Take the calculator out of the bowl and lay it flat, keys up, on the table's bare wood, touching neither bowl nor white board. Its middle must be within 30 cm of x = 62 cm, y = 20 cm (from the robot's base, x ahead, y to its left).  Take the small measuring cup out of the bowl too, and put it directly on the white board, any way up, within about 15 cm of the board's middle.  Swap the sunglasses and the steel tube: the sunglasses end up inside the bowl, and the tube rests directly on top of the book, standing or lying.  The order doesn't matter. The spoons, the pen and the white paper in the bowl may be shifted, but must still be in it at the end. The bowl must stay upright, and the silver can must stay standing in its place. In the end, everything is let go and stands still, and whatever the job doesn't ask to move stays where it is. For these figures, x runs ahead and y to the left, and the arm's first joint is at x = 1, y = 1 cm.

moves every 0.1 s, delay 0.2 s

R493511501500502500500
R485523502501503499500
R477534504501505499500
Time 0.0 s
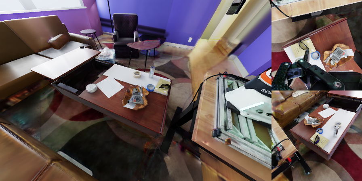C549 R591510353504599491426497433089e675432277

R471542503501506499500
R469544503501506498500
R476533502501505499500
R476532502501505499500
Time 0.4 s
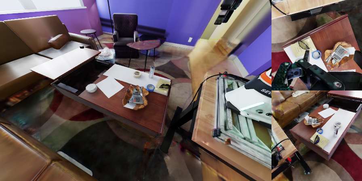C549 R585520354505600493423499436089e671429280

R474533502501506500500
R471538502501506500500
R476532501500505499500
R475534502500506499500
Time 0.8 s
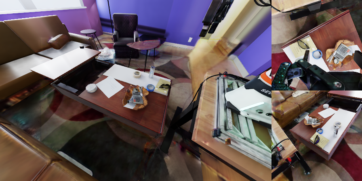C549 R579530355506600494421501439089e663425286

R472536503500506499500
R469539503501507500500
R473532502500505500500
R473533502500506499500
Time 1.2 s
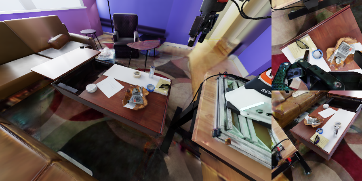C549 R573540356507600495418503443089e654422292

R470534504500506499500
R466537505501507499500
R471531505501505499500
R472533506501505499500
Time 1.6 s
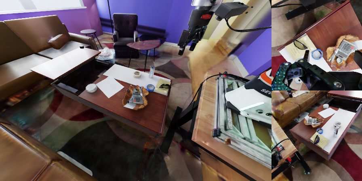C549 R567550356507600495415504447089e644420300

R471535509501505499500
R469538510502506498500
R473532509502505498500
R472534508501505498500
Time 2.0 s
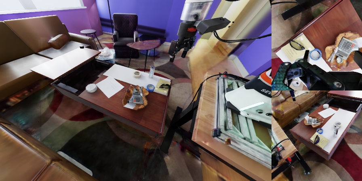C549 R560560357508600496413505451089e633421309

R470536509502505499500
R468539510502506499500
R473533508501505499500
R471535507501505499500
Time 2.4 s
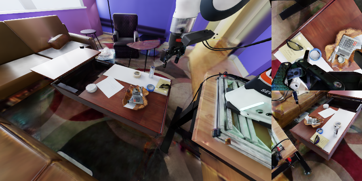C549 R554570358509600497411507455089e623423317

R469537507502505499500
R466540507502506499500
R472534506502505499500
R472536508502505499500
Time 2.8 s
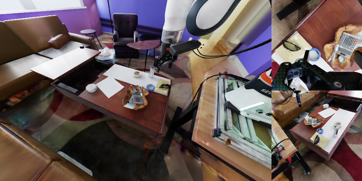C549 R547580359511599498409509460089e613429325

R471537510502505499500
R468540511502506499500
R473534510502505500500
R472536510503505500500
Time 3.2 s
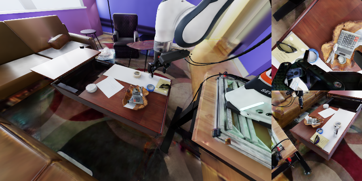C549 R540590359512599498407510464089e603436331

R471538510503505499500
R468541510503505499500
R472534509503504499500
R472536510503505499500
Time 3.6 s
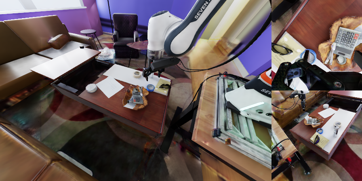C549 R534600360513599498406512469089e594444335

R471537511503505499500
R468541511503505499500
R473534510503504499500
R473536510503505499500
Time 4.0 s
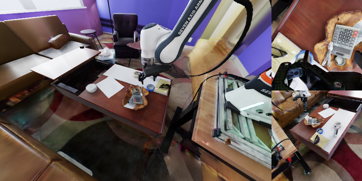C549 R527610361514599498404513473089e586453337

R472537510503505499500
R469540511504506499500
R474534509503505499500
R474536509503505498500
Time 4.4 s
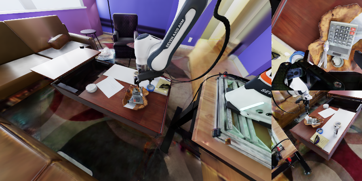C549 R520620363514599499403513478089e579463338

R474535509502505498500
R474533509502505497500
R476530508502505497500
R482521506502504498500
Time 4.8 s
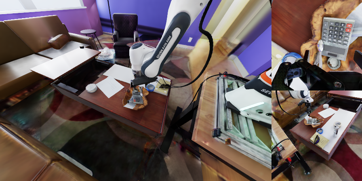C549 R514630364514599501403514481089e574474338

R485518505502504498500
R487514505501504498500
R488512505501504498500
R489511505501503498500
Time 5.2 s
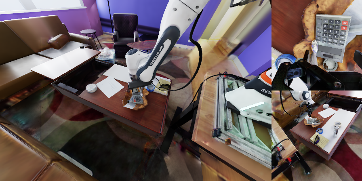C549 R510636365515599502402515484089e571482338

R491510505501503498500
R491509504501503498500
R493507503501503498500
R493507503501503498500
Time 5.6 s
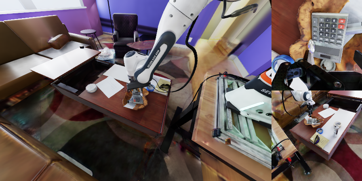C549 R508639365515599502402515486089e570486338

R493507503501503497500
R495505503501502498500
R496503502
R497501502
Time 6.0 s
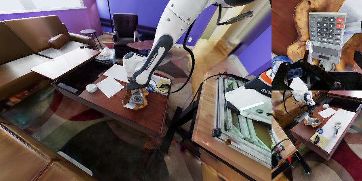C549 R506641366516599502402516487089e570489338

R498499502
R498499502
R498499502
R499499502
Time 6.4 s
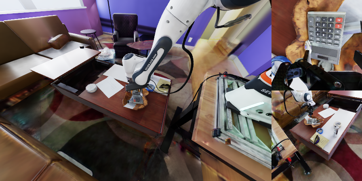C549 R506642366516599502402516487089e569490337

hold
hold
hold
hold
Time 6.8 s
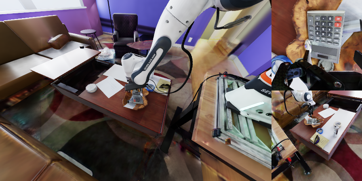C549 R505642366517599503402517488089e569490337

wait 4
R502513500
R503527501
R504538502
R503543502
R500539503
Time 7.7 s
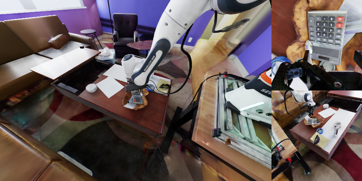C549 R507646366518598502402518489089e569494337

R497533503
R495526504
R494521504
R494517503
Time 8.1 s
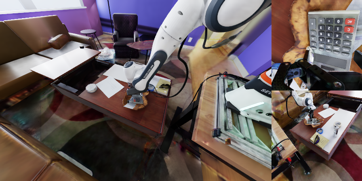C549 R510656366520598502403520489089e568502337

R494514503
R496514502
R497514502
R498514502
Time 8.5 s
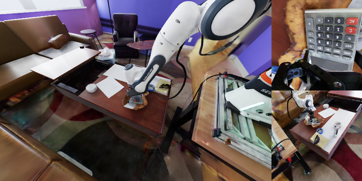C549 R509660366519598502402519489089e569507337

R498513502
R499511502
R498508502
R498505502
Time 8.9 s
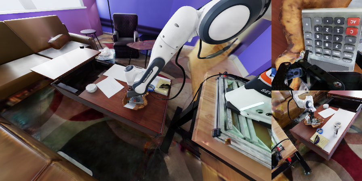C549 R509663366519598502402519489090e569509337

R497503502
R497502502
R497502502
R497502501
R498502500
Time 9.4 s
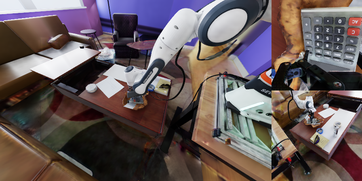C549 R509664367518598502402518489090e569510337

hold
hold
hold
hold
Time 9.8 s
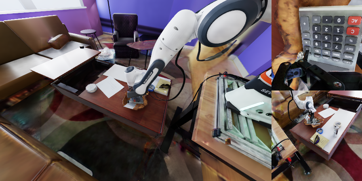C549 R509664367517599503402517489090e569511337

R505499501
R509498501
R512492501
R514486500
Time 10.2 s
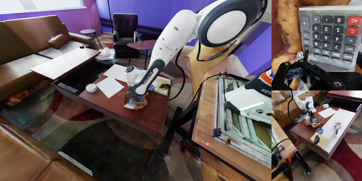C549 R509664367517599503402517488090e569510337

R517477499
R520469498
R525465498498501498500
R529464498498501497500
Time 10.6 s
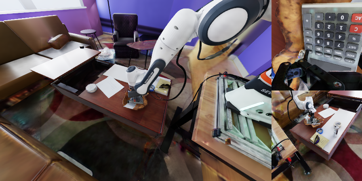C549 R510663368515599504402515488090e569507338

R531467497498501497500
R531471496498501498500
R527476495498501498480
R523479494498501498480
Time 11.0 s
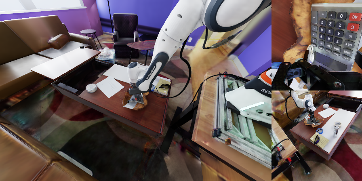C549 R513655370515599504402516489090e569499338

R521482494498500497463
R520484495498500497472
R519486495498500497461
R519487495498501497470
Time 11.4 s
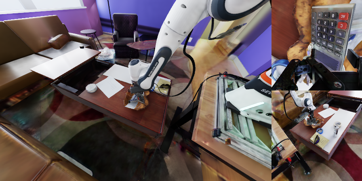C549 R514651369515599504402515488059e569494338

R519489496498501497460
R519490496498501497460
R517492496498501497465
R515493496498501497466
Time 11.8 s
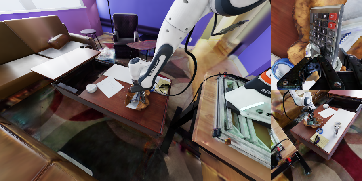C549 R515649369515599504402515488033e569492338

R512486496498501498467
R510478496498501498468
R509472496498501498490
R508469495498500497490
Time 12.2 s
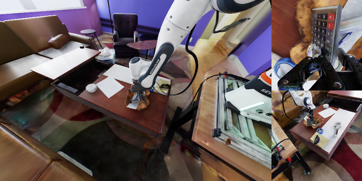C549 R515648369515599504402515489031e570490338

R509475494498500497472
R508480493497501497474
R509486493497501498476
R510488492497501497477
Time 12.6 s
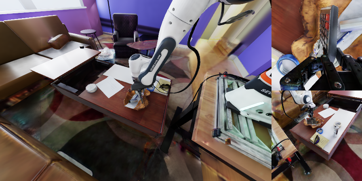C549 R515643370515599504402515488022e570486338

R510489492497501497478
R510489492498500497478
R508490493498500498490
R506491496
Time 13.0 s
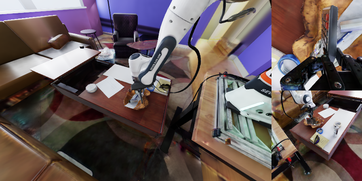C549 R516642369516599504402517489022e570485338

R504494498
R502498500
hold
R499503501
